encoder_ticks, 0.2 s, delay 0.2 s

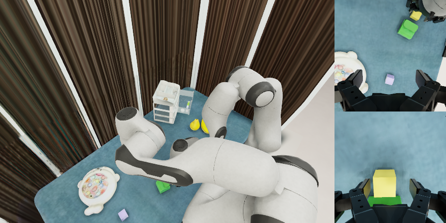R joints 32 19 25 -143 -17 163 135, 232 176 37, -1 8 -100, -95 30 3, 62. L joints 7 -39 5 -152 4 112 45, 327 331 311, -1 0 -100, -98 -17 1, 85. Camera -43 517 1056, 49 -49 -72, -71 -71 0
2409,2265,2338,425,1851,3900,3583,62,2132,1603,2110,322,2096,3325,2561,85

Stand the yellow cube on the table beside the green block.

2344,2089,2432,407,2023,3762,3464,62,2132,1603,2110,322,2096,3325,2561,85
